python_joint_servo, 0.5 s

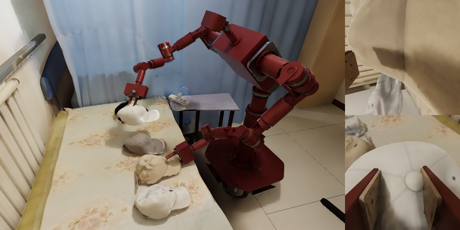R joints 5 60 43 -70 77 49 -34, 625 -202 290, 48 59 -64, 77 -64 -1, 27. L joints 9 98 17 -47 -147 -70 147, 481 121 57, 94 1 -34, -34 0 -94, 74. Camera 767 945 988, -28 -78 -56, -94 34 0
right.servo_j([0.086, 1.051, 0.743, -1.213, 1.347, 0.859, -0.602])
right.gripper.move(0.027)
left.servo_j([0.156, 1.711, 0.305, -0.814, -2.573, -1.222, 2.568])
left.gripper.move(0.074)

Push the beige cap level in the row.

right.servo_j([0.083, 1.055, 0.742, -1.213, 1.346, 0.857, -0.604])
right.gripper.move(0.000)
left.servo_j([0.160, 1.721, 0.312, -0.777, -2.568, -1.200, 2.549])
